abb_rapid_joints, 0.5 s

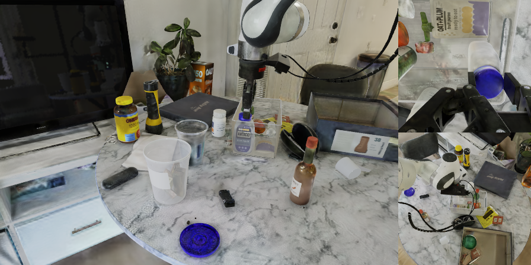R joints 1 31 0 -108 0 142 -35, 634 5 147, 1 0 -100, -57 82 0, 40. Camera 149 607 458, 69 -57 -45, -64 -77 0
MoveAbsJ [0.7,31.4,-0.3,-108.4,0.1,142.4,-34.8], vmax, fine, tool0;
g_MoveTo 40.0;

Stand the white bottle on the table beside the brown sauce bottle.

MoveAbsJ [-0.1,21.4,-1.0,-109.3,0.5,132.6,-36.0], vmax, fine, tool0;
g_MoveTo 0.0;
